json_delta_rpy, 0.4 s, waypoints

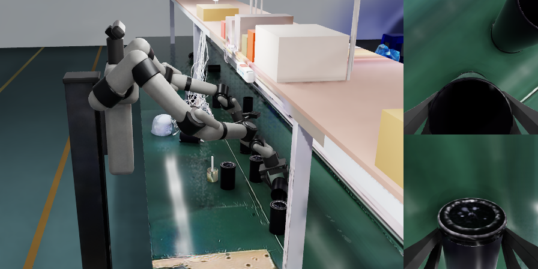R 589 -113 41, 33 -10 -94, 89 -29 35, 61. L 557 328 75, 37 -29 -88, -63 -78 -1, 61. Camera 78 -1743 863, 12 93 -34, 99 -13 0

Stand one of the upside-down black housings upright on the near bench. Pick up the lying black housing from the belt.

{"right": {"position": {"x": -4.9, "y": -3.1, "z": 17.2}, "rotation": {"roll": 0.1, "pitch": 1.0, "yaw": 0.0}, "grip": 0.40}, "left": {"position": {"x": -4.8, "y": -2.8, "z": 20.2}, "rotation": {"roll": -0.4, "pitch": 0.0, "yaw": 0.3}, "grip": 0.40}}
